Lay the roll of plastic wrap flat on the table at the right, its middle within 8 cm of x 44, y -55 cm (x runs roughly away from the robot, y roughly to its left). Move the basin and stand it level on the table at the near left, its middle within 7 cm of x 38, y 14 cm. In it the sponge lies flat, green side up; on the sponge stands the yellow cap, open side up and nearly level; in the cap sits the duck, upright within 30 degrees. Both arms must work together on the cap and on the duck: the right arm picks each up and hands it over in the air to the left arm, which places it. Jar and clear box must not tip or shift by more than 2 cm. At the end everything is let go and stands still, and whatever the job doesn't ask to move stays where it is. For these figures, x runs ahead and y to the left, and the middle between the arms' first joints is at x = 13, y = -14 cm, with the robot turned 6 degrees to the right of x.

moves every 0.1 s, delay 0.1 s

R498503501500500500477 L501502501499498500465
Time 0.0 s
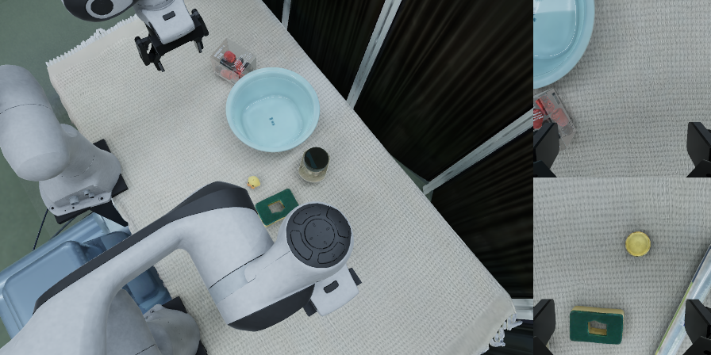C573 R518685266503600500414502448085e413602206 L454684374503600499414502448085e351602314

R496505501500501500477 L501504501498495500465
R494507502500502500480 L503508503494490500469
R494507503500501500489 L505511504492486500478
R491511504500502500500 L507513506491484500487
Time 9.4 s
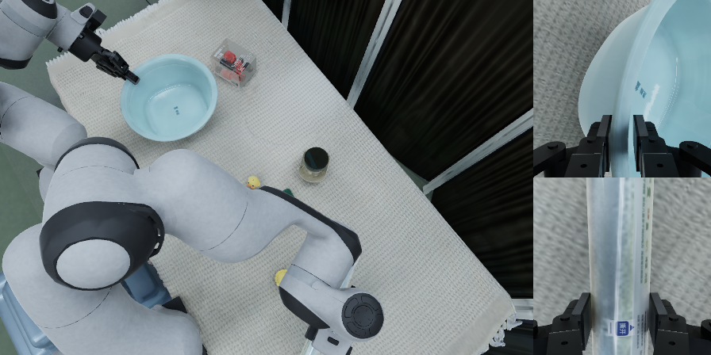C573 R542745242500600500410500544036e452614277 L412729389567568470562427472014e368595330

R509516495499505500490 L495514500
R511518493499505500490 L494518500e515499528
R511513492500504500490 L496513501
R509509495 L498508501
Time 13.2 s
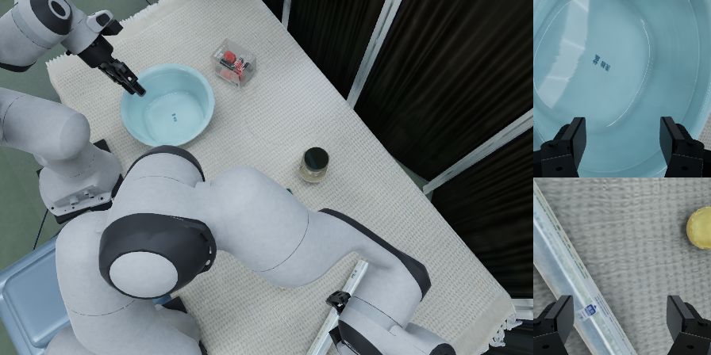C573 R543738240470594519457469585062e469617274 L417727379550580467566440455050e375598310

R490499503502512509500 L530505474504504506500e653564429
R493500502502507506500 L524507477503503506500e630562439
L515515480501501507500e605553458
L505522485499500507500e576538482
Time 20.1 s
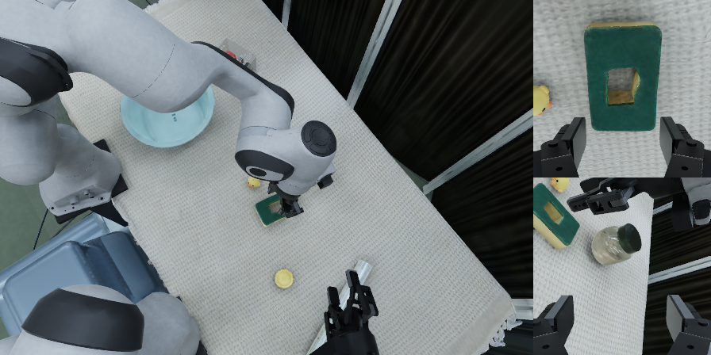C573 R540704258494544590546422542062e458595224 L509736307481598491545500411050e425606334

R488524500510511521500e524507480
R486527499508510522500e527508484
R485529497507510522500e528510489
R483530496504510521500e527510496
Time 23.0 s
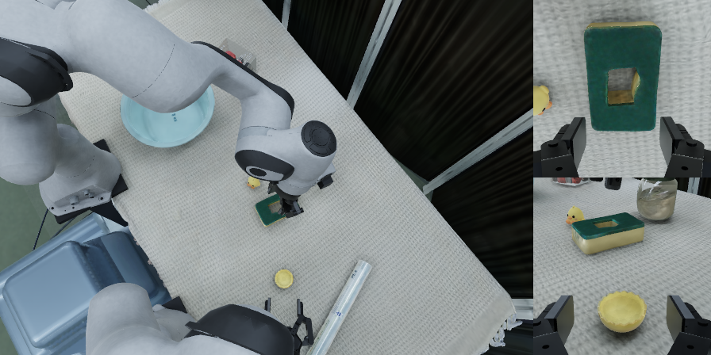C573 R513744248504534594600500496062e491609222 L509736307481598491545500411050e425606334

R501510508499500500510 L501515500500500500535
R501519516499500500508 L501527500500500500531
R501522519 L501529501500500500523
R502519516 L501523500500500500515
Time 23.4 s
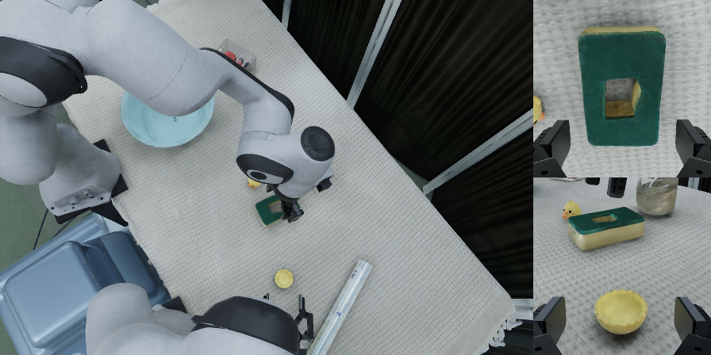C573 R513748252504535594600500496072e494611224 L509744307481598490545500411075e429609335

R503513513 L501517500500500500506
R503509510 L502513500
R500509510 L501513501
R500508509 L501512501
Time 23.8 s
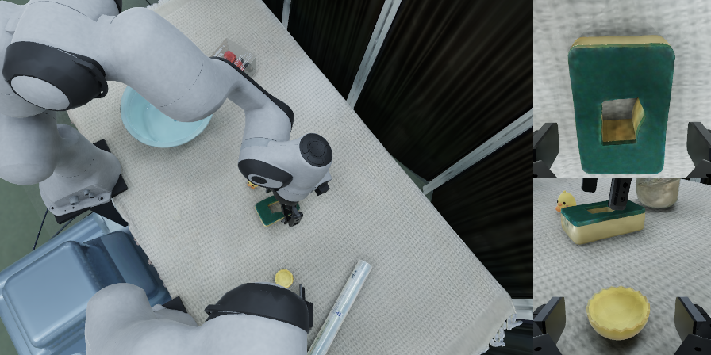C573 R514753258504535594600500496072e498615227 L509752307481598490545500411085e434613335

R501507507 L501508501
R501504504 L501505500
R500504503 L501505500
R501504503 L500506500
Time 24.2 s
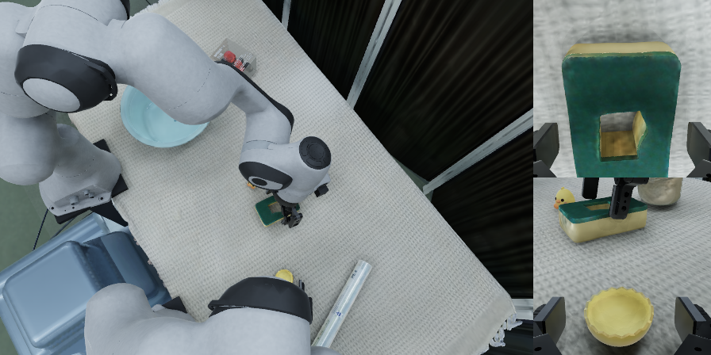C573 R514755260504535594600500496072e500617229 L509755307481598490545500411085e436615336

R500505505 L500507501
R500505505 L501507501
R500503503500500500460 L501504501501500500460
R501502501500500500460 L501501500501500500460
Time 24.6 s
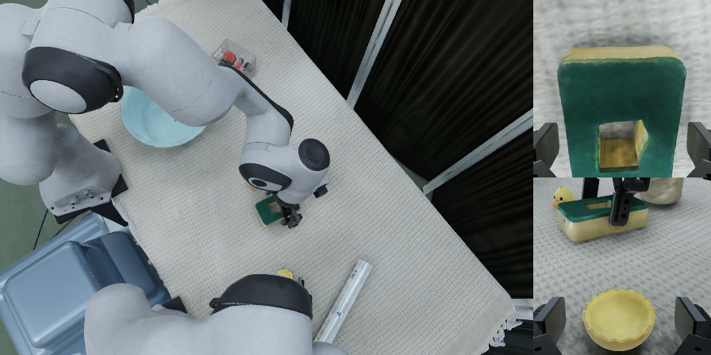C573 R514756262504535594600500496071e501618230 L509758307481598490545500411083e437616336

R501501500500500500460 L500500500500500500460
R500501500500500500460 L500500501500500500460
R500501500500500500460 L500500501500500500460
R500501500500500500460 L499500500500500500460
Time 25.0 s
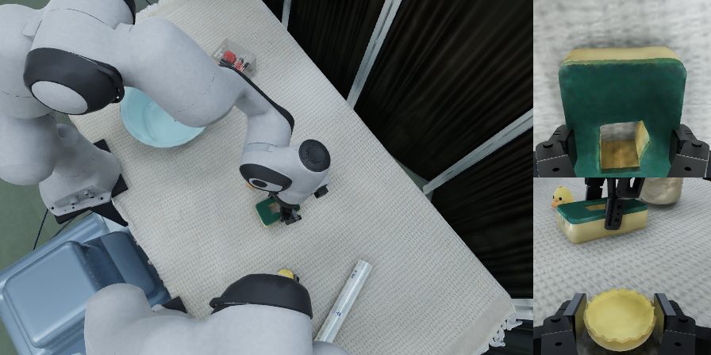C573 R514756262504535594600499496044e501618230 L510758307481598490545500411054e437616335

R500502500500500500460 L499500500500500500460
R500501500500500500460 L499500500500500500460
hold
hold
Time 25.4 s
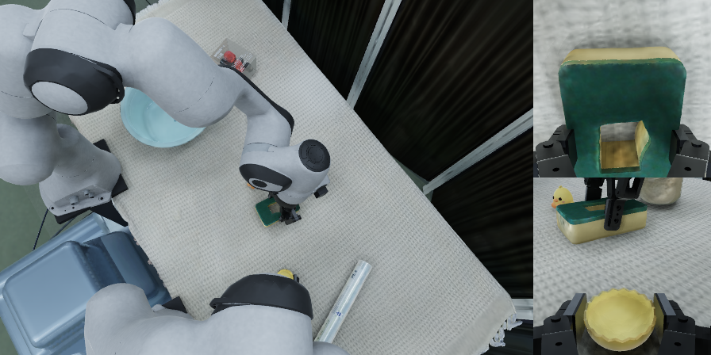C573 R514756262504535594600500496044e501618230 L509758307481598490545500411054e437616335

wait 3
R500494500 L500487500
R500487500 L500474500
R499482501500499501490 L499463500
R498481502 L499463500
R498485502500498500490 L499466500500501500490
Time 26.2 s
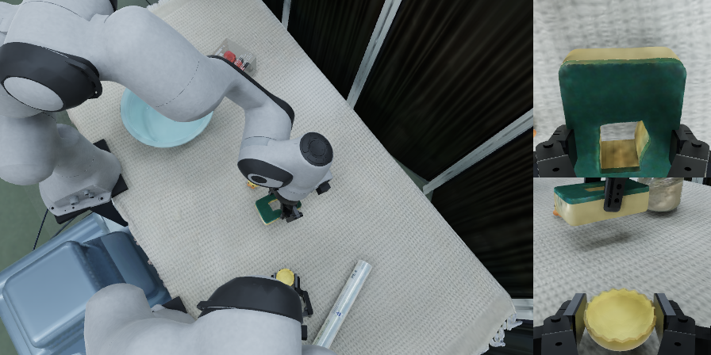C573 R514752262504535594600500496044e497614229 L510747307482598491545500411054e431611334

R498489502 L499478500
R498486505 L493477504500502501490
R497483508501499500490 L489475509
R496479510501497500490 L488467513499501500490
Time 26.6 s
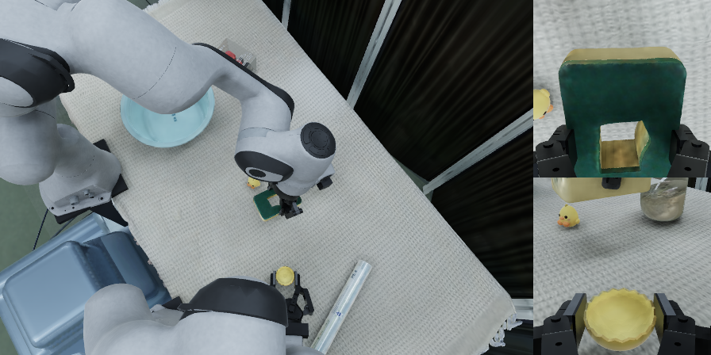C573 R514748263502535594600500498044e493611228 L509738308481598491543500410054e425607334

R496482511 L482475517500502500490
R495486513500498501490 L475490521
R494488515 L473498524500501501490
R497491510 L484497516
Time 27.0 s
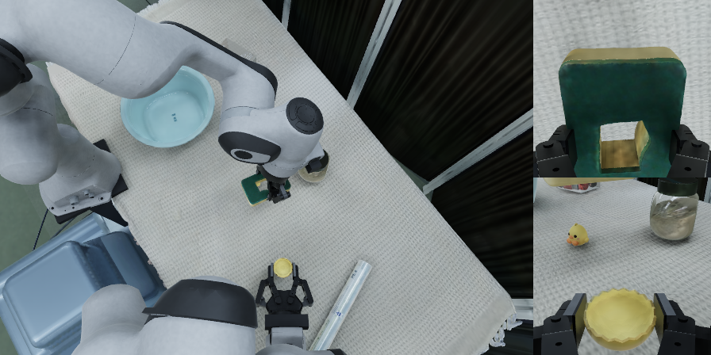C573 R512742269498535594600500502044e484605228 L500728316480598492541500409054e413600333

R497493511500499500490 L484497515500501499490
R494494515501498500490 L480500518500502500490
R494493522 L472501527
R496494515500499500490 L482499519
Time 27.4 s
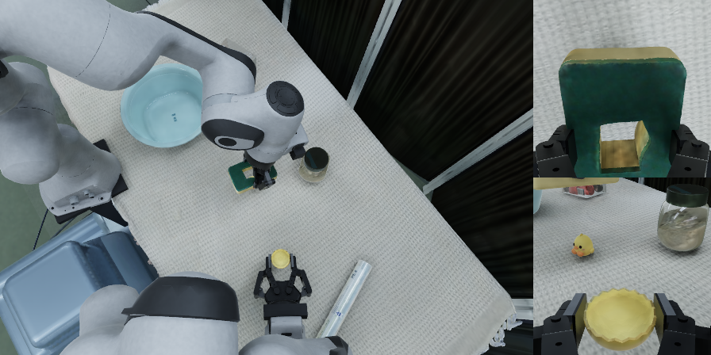C573 R511740273497535594600500504044e481603229 L493727322480598492540500408054e407598332

R496494513500499500490 L483499515500501499490
R496493516500498500490 L480501518
R493494521 L473501527500501500490
R495495515 L481500519
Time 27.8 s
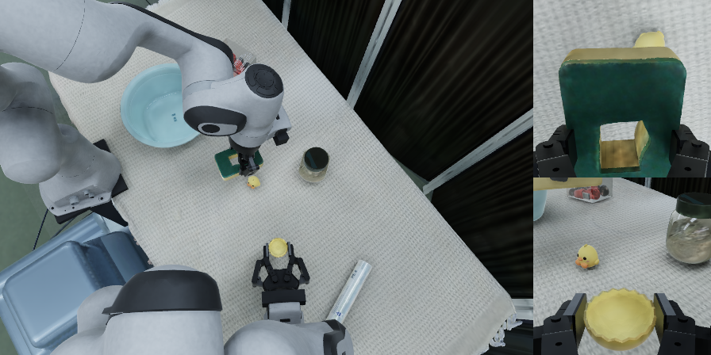C573 R509738279494535594600500506044e478602230 L484727331481598492539500408054e399596331

R496494513501499500490 L484499515500502500490
R496494515 L480500518
R494493521501498500490 L473500527
R495495515 L481500520
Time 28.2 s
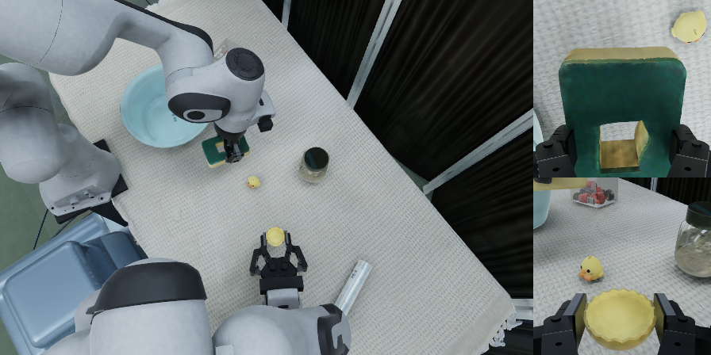C573 R507737287492535593600499509044e476601232 L474727341480598492537500407054e392595330

R496495513500499501490 L484500517500502500490
R496494515 L480500520
R493493521500498500490 L472499528501501500490
R495494515 L480499519
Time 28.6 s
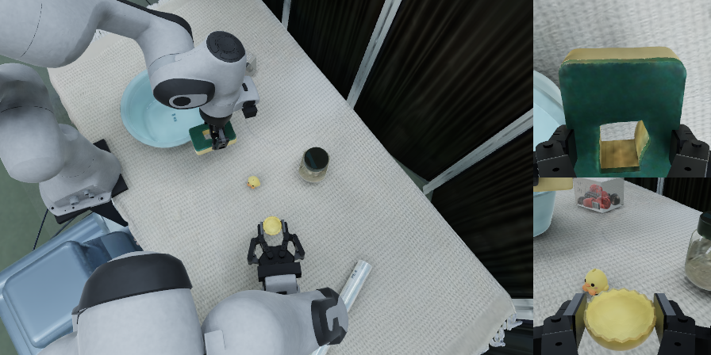C573 R506736293490535593599500510044e474601234 L467727347480598491536499407054e387594329

R496495513501499500490 L483499516501502500490
R496495515501499500490 L480501521
R494494521501498500490 L472500529
R496495515 L480499520501501500490
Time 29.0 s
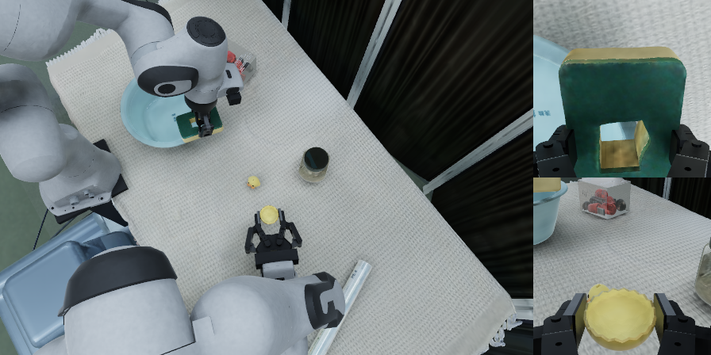C573 R503734301488535593599500513044e472600236 L457727357481598492534499406054e380594328

R497494513500499500490 L483499517
R496494515 L480500521501502501490
R493493521500498501490 L472500528
R495495515 L480499519
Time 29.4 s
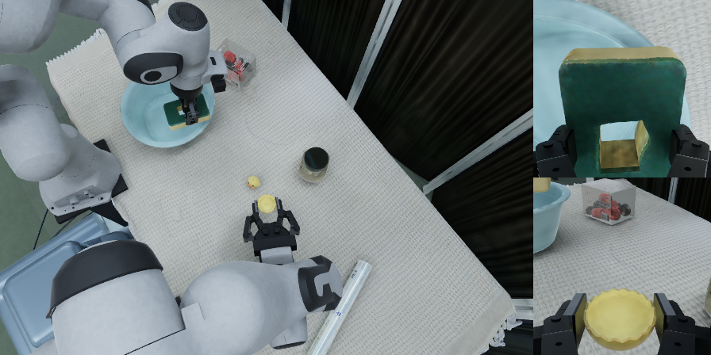C573 R502733306486535593599499515044e470600237 L450727364481598493533500405054e375594326

R497495513501499500490 L483504516501502500490
R496494516501499500490 L480509520
R493493522500497500490 L473512528500502500490
R497495514 L484507518
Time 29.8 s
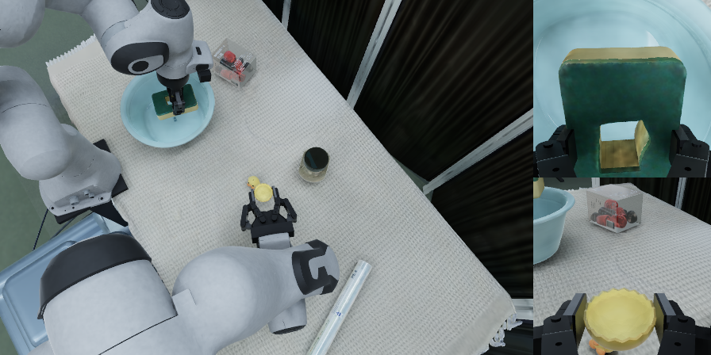C573 R499732314483535592598500518044e468599239 L439729374481598493531499405054e373595326

R498495512 L494516508
R495494514501499500490 L497528505501502501490
R492493521 L492539509
R497495514 L495524508
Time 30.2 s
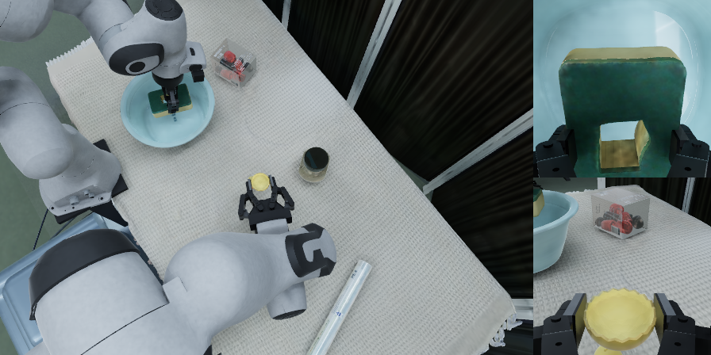C573 R498730321481535592598500520044e467599241 L435738377480598493529499404054e378594330

R499496508500499500490 L499517505501501500490
R498496506 L501516502
R497496509 L500523501
R498497507 L500520502500501501490
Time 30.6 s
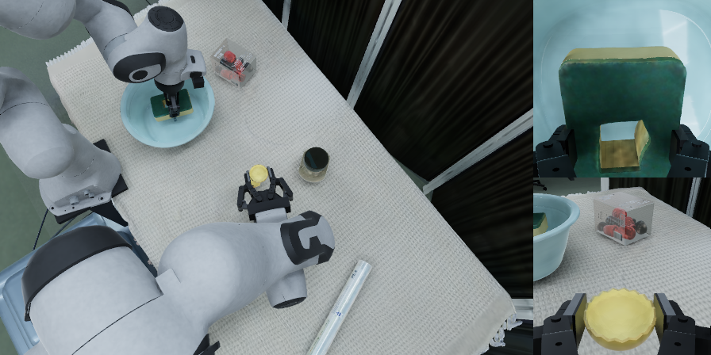C573 R497729325480535591598500522044e466599242 L434746378481598494528499404054e387594337

R499498505 L501513503
R500497504 L501509502
R498497505501499501490 L501509502
R498497506 L500508502
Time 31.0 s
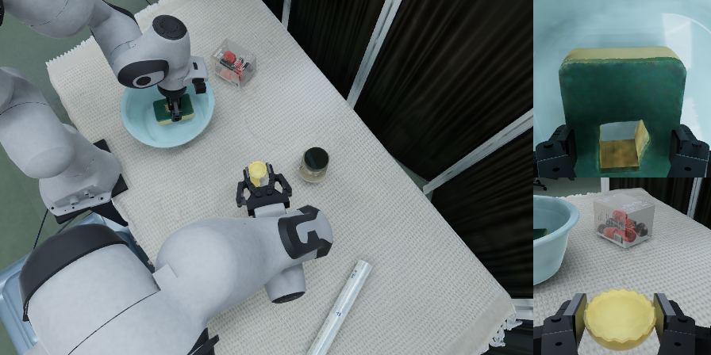C573 R496729327480535591598500522044e466600243 L434752378480598493527499404054e394596342

R498497507 L500508502
R498497507 L500508501
R498497507500499500490 L501508501
R499497504 L501505502
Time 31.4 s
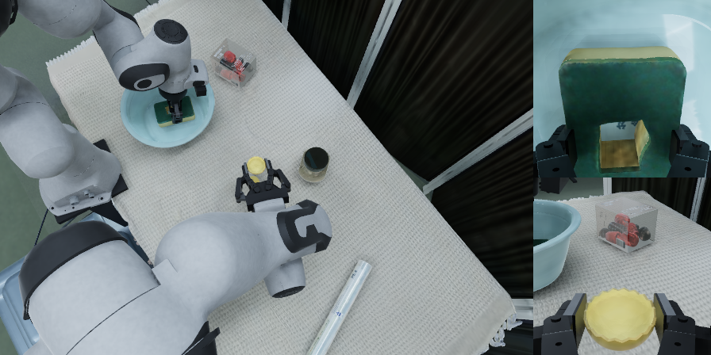C573 R495728330479535591597500523044e466600244 L434755378480598493527499404054e397596345

R500498501 L501502502
L500501502
hold
R500498500
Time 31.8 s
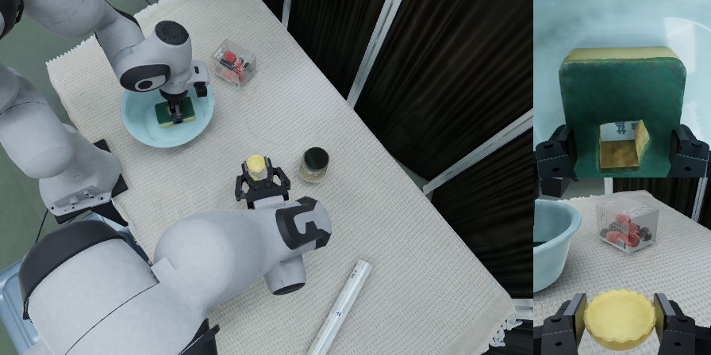C573 R495728331478535591597500523044e466600244 L434756378480598494527499404054e398597346

R500498500
R500498500
hold
hold
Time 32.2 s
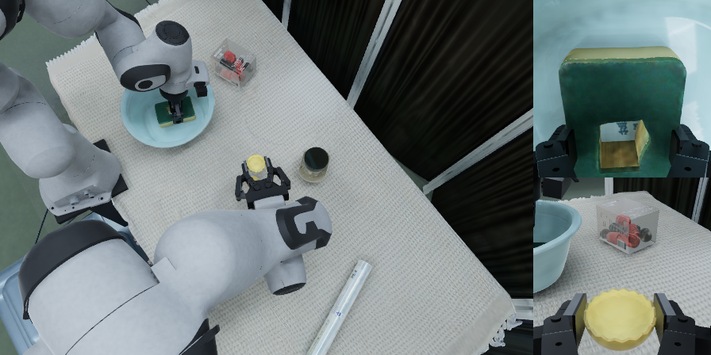C573 R495728331478535591597500523044e466600244 L434756379480598494527499404054e398597346

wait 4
L500500500500500500528
L500499500500500500528
L500488500500500500528
L500477500500500500521
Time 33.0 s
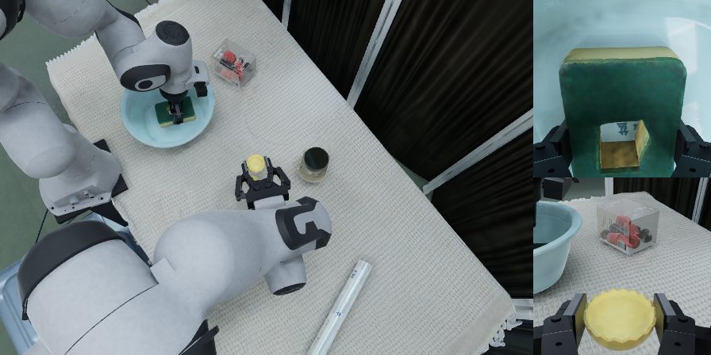C573 R495728331478535591597500523044e466600244 L434756379480598494527500404065e396597345

L500456499500500499512
L499445497499500498500
L503440494497501496500
L507444491496501496500
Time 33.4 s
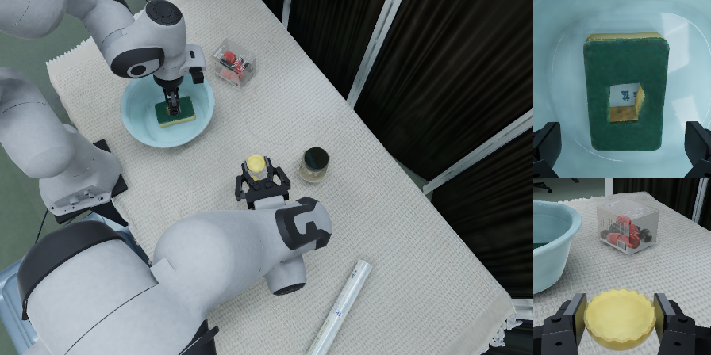C573 R495728331478535591597500523044e466600244 L435741380481598495527500404082e382594333

L523459483496500496500
L536470476497500496500
L539485474498501496480
L532494478498500497480
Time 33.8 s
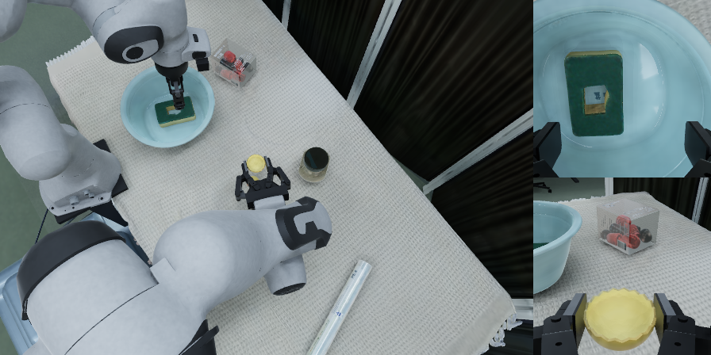C573 R495728331478535591597500523044e466600244 L446721373488599491526495404080e368596324

L529498482497500498484
L522499487498500498493
L523497485
L525497483498500498500
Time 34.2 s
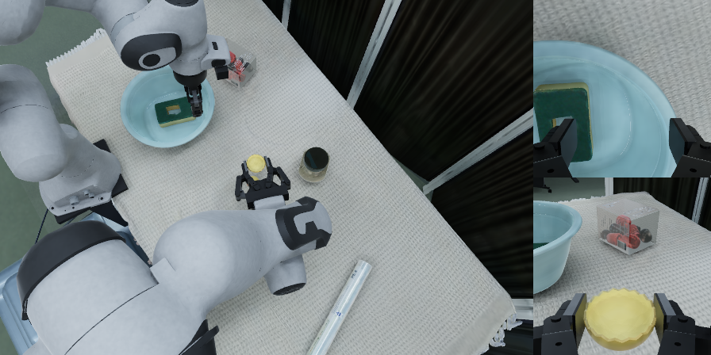C573 R495728331478535591597500523044e466600244 L456720367491599490525492404062e372595326

L533497479498501497500
L524499486
L520499486498500498500
L524497483498500498500
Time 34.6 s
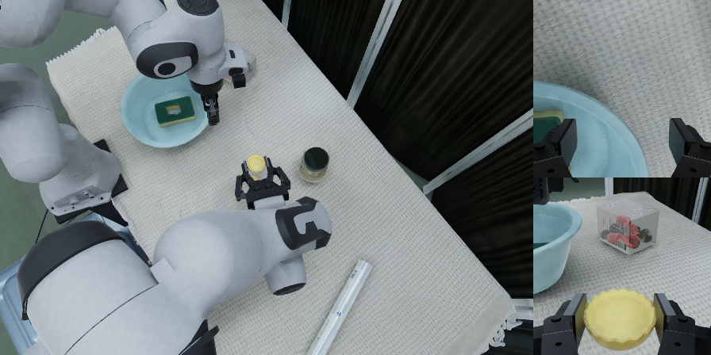C573 R495728331478535591597500523044e466600244 L467719360494599488525490404062e378594329

L533496479498500497500
L523498485
L520499486498500498500
L523498482
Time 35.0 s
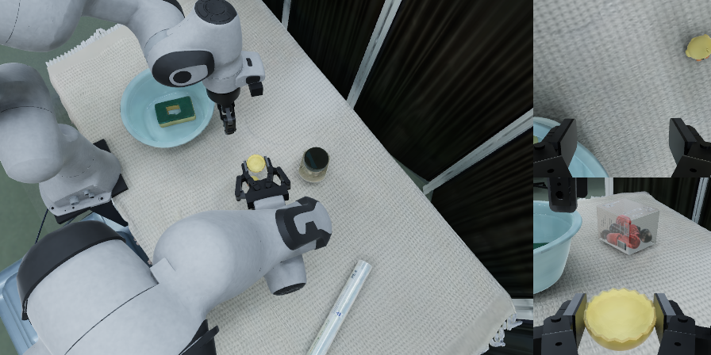C573 R495728331478535591597500523044e466600244 L478718354497599487525488404062e383594330

L531498475498500497500
L521499483
L513501483498500498500
L511500479
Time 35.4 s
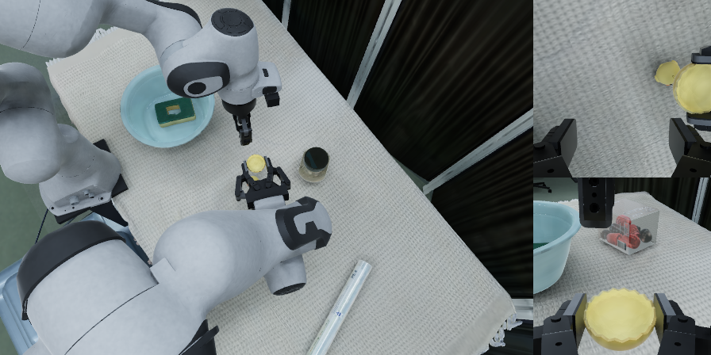C573 R495728331478535591597500523044e466600244 L487718347500599486524486404062e388594331

L515501473499501498500
L513501480499500498500
L508501487
L504500493
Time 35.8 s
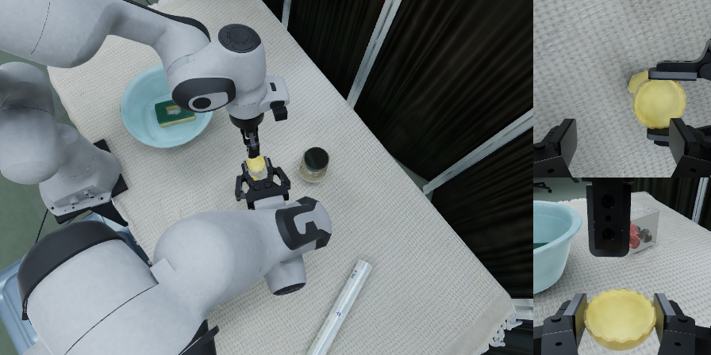C573 R495728331478535591597500523044e466600244 L492718338502599485524485404062e391594331

L503500491499500499500
L503500491
L502501489
L502501490
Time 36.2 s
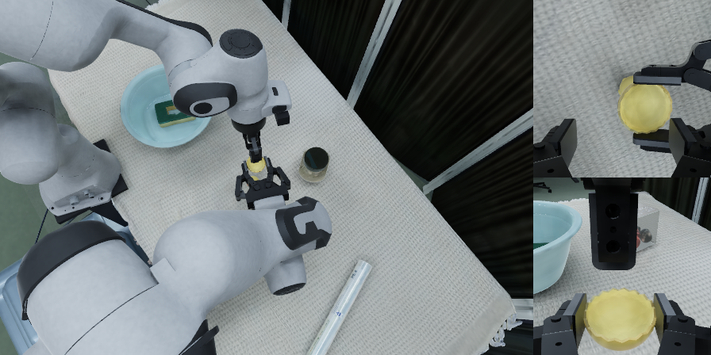C573 R495728331478535591597500523044e466600244 L493718335503599484523484404062e392595331

L502501492499500499500
L502500492
L502500492
L501500495
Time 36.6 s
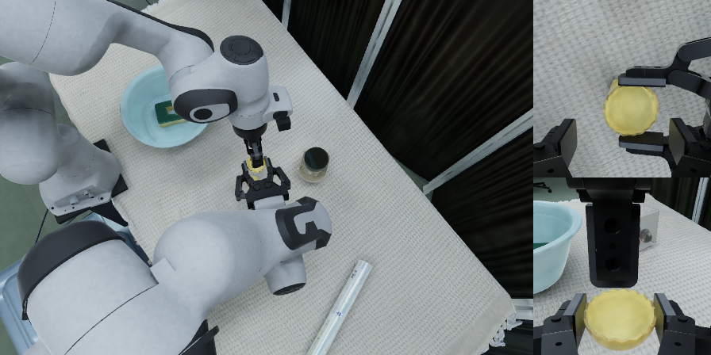C573 R495728331478535591597500523044e466600244 L494719332503599484523483404062e392595330

L501500498
hold
hold
hold
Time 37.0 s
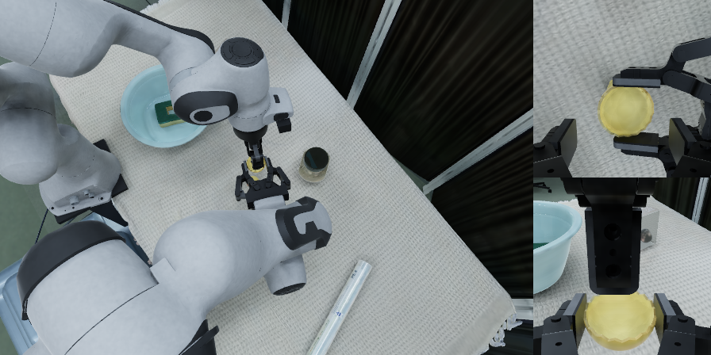C573 R495728331478535591597500523044e466600244 L495719332504599484523483404062e392595330

hold
L500503498
L501506498
L502512497
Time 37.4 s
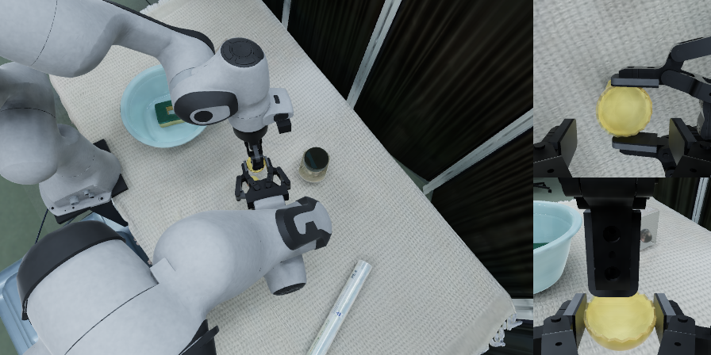C573 R495728331478535591597500523044e466600244 L495719331503599483523483404062e393595331

L502515497
L502512497
L501508498
L501506499
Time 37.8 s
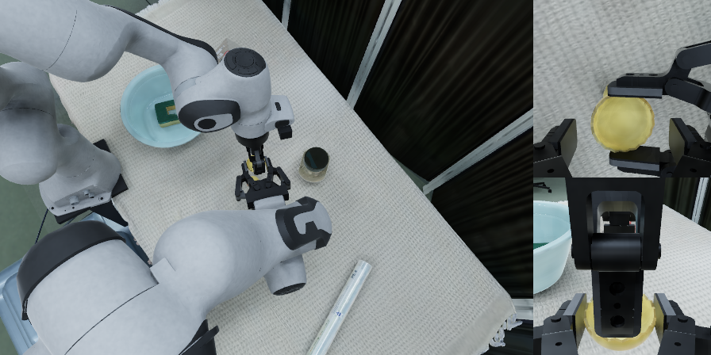C573 R495728331478535591597500523044e466600244 L495724330503599483523483404062e397595331

L500508498
L501509498
L500505498
L500504499
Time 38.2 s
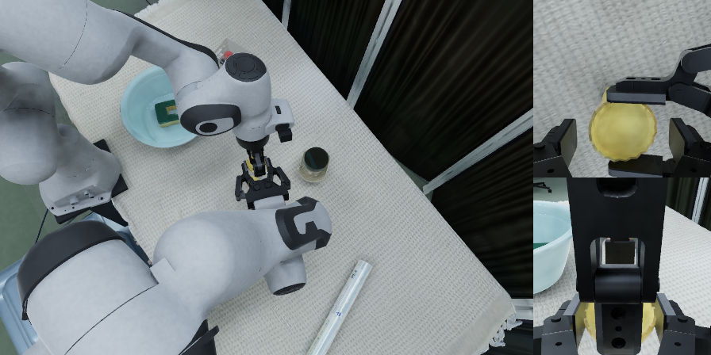C573 R495728331478535591597500523044e466600244 L496727330503599483523483404062e399596332

L500505499
L500505499500500499460
L501502499500500499460
L500499499500500499460
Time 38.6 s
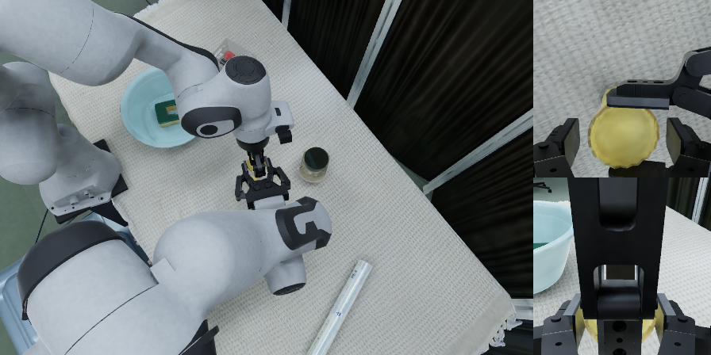C573 R495728331478535591597500523044e466600244 L496729330504599483523483404058e401596332

L499499499500500500460
L499499500500500500460
L499499500500500500460
R500500500500500500528 L499499500500500500460
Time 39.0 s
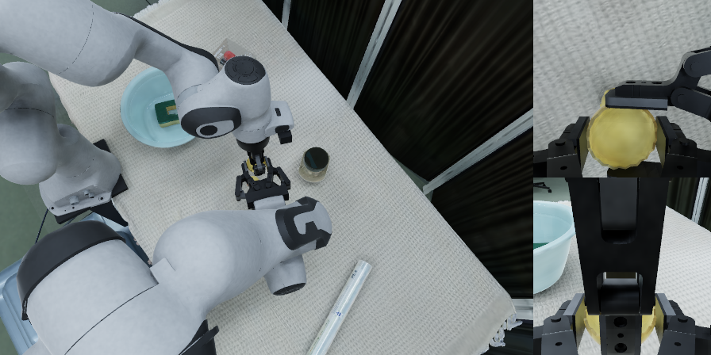C573 R495728331478535591597500523044e466600244 L496729330504598483523483404043e400596332

R500500499500500500528
R501501496500500500528 L496497507
R502501493500500500521 L494495514
R502501493500500500514 L486493524500502500490
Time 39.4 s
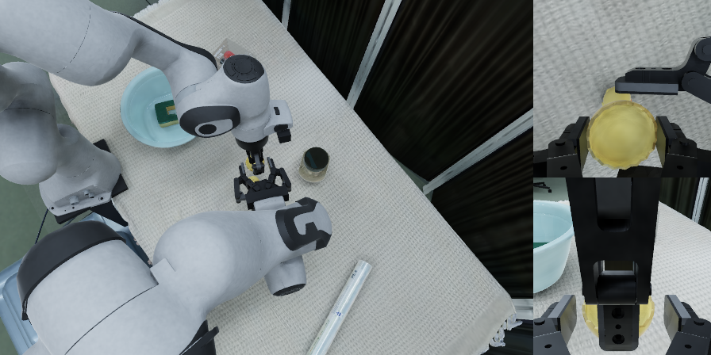C573 R495728330478535591597500523058e466600244 L495729330504598483523483404043e400596332

R501500494500500500505 L480493526500504500490
R500501495 L478494525500504500490
R501502493500499500488 L476496522499504500490
R502504492501498500488 L474498521499505500490
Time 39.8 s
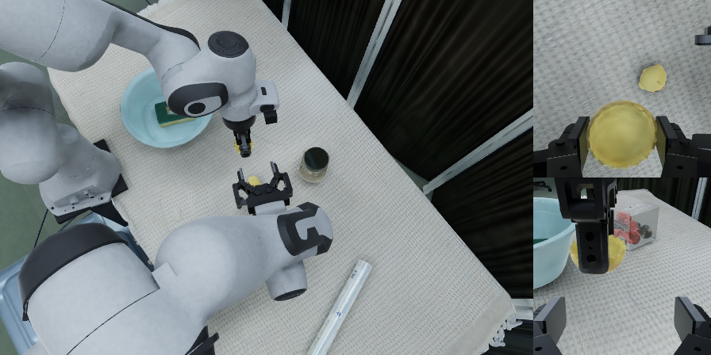C573 R495729327478535591597500524070e466600243 L487726341503599483518483403043e392595332

R503506491501498500491 L471499522500506500490
R502506494 L481498515500504500490
R502506494 L481498514500503500490
R502505493500498500500 L477499518500505500490
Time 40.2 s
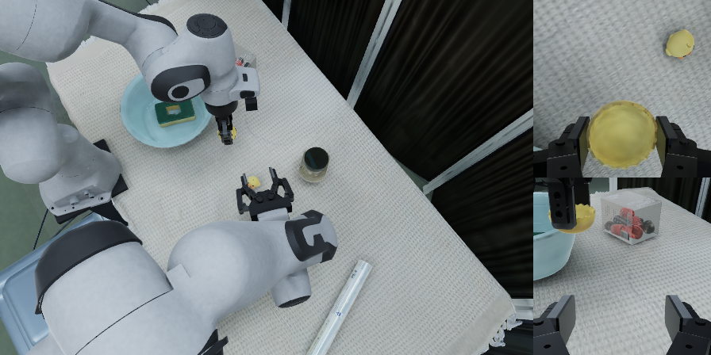C573 R496730324476535591597500525060e469601243 L477725349502598482512482402043e384594331

R502508490 L469499524501506500490
R503506493 L479498516501504500490
R501507495500499500500 L482498513500504500490
R501508495500497500500 L477499517500505501490
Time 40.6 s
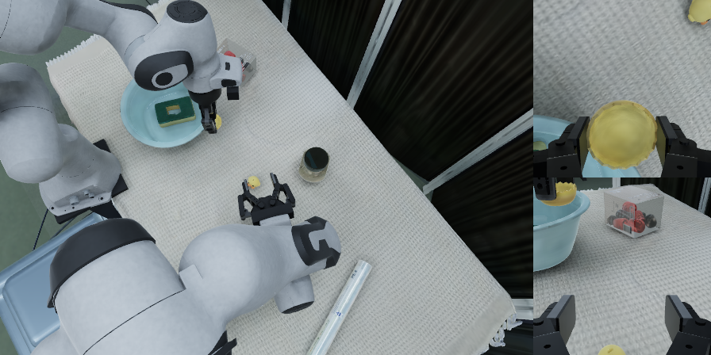C573 R497733321475535590596500527060e471602244 L467725356501598482505482402043e377594329

R503510492 L469499525500505501490
R503507494 L478498517501504500490
R501507495501498499500 L481499514500504500490
R500509497500497499500 L477499517500505500490
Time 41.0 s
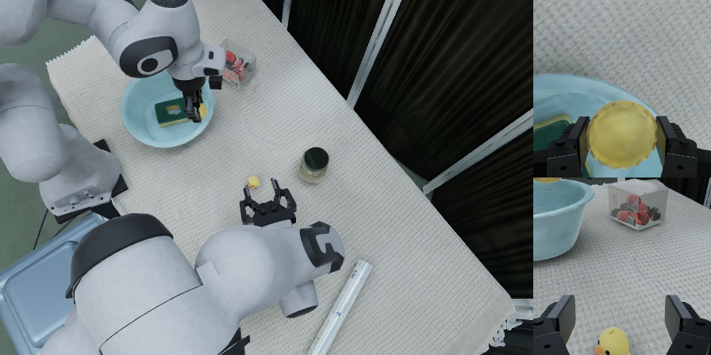C573 R498736319473535590596501529060e474603245 L458724363500598482499482402043e372595328

R502513495500497500500 L469499524500505500490
R502509496 L479498516501504500490
R502507496 L481504513501505500490
R501508496500498500500 L478508517500506500490
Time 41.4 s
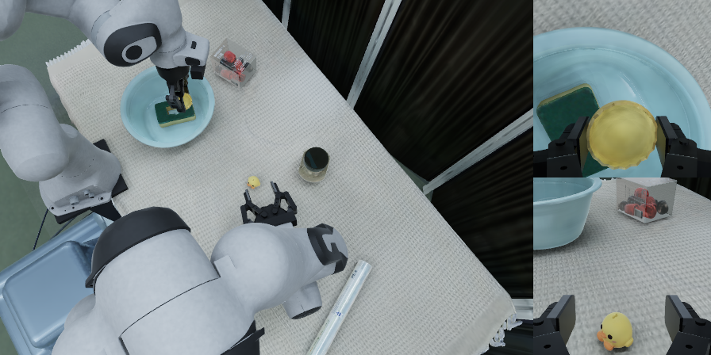C573 R498740317470535589595500532060e478606248 L448724370499598483491483402043e366596326

R500511496500497500500 L471511523500506500490
R502508498 L483506515500504500490
R502504499 L493511507501504500490
R500503499 L495517506501505500490
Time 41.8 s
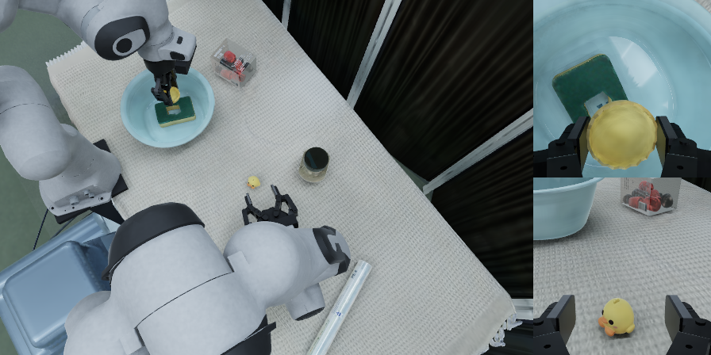C573 R498743316468535588594500534060e481608249 L439727376498598482484482403043e366596327

R500504499501499500500 L492521508500504501490
R500504499 L493516508500503501490
R501503500 L496510507501503500490
L497507505
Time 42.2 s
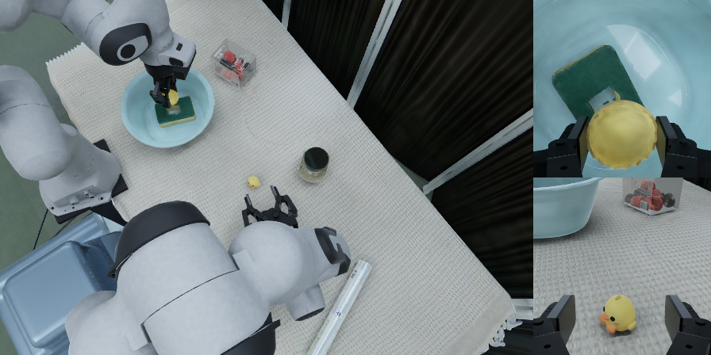C573 R498744315467534588594500535060e482609250 L436734378496598482479482404043e371595331

R500502500500499500500 L498508503
R500503499 L499507502500502500490
R501504499 L500508502
R501504499 L500508502
